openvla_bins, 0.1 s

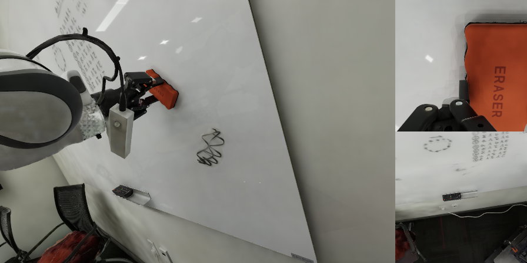R -108 -111 509, 64 -42 64, -31 62 72, 54. Camera 614, -34 -91 -23

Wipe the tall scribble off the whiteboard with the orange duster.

129 126 126 129 128 128 103
